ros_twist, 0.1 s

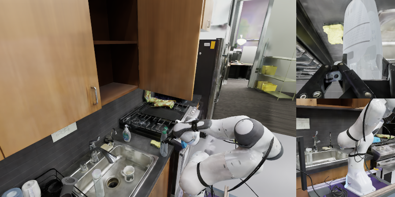R 300 -293 143, 71 -2 -70, 3 100 0, 57. Camera -61 615 877, 46 -81 -36, -87 -49 0

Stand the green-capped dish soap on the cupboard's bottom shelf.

twist: {linear: {x: -0.002, y: 0.005, z: 0.194}, angular: {x: 0.00, y: 0.00, z: 0.00}}
gripper: {position: 0.017}
